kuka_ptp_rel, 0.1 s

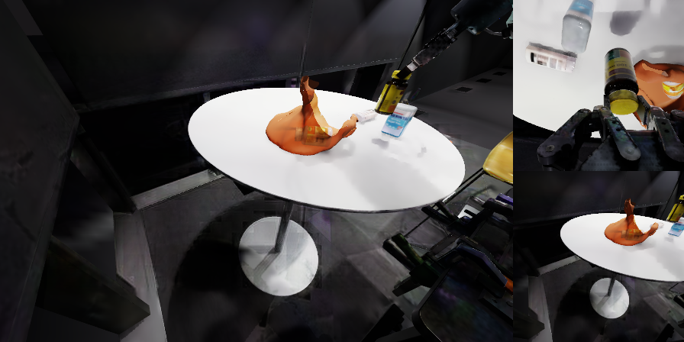R joints -18 -11 7 -147 44 156 -67, 519 -84 187, 47 17 -86, -34 94 0, 40. Camera 288 515 259, 65 -44 -62, -53 -85 4

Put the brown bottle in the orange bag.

PTP_REL {A1 0.19, A2 1.55, A3 0.58, A4 2.18, A5 -1.19, A6 -0.05, A7 2.00}
GRIP(0.2)
